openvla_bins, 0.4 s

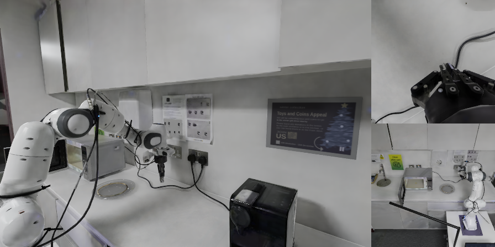R -142 337 1094, 3 99 16, -23 -15 96, 10. Camera 555, -1 -99 -13

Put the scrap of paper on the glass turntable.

14 131 160 132 22 104 0
